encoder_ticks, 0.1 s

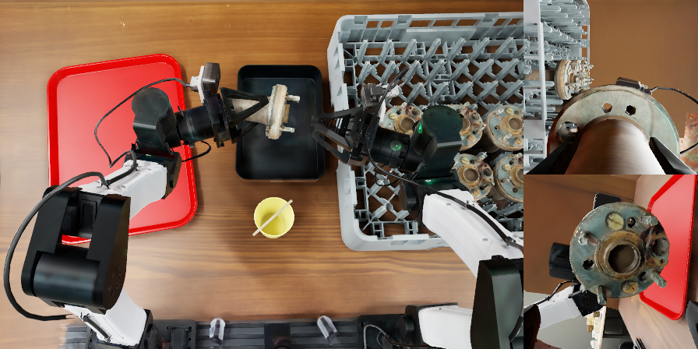R joints 3 86 36 40 -65 68, 333 -75 229, 34 94 -8, 15 -14 -98, 95. L joints -9 105 47 56 64 -88, 380 22 217, 26 -97 -2, 2 -1 100, 46. Camera 42 30 909, 30 -1 -95, -3 -100 0
2078,3032,2453,2501,1303,2819,95,1948,3247,2578,2680,2777,1048,46

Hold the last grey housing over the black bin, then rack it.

2094,3085,2428,2599,1287,2941,95,1946,3257,2572,2689,2764,1046,0
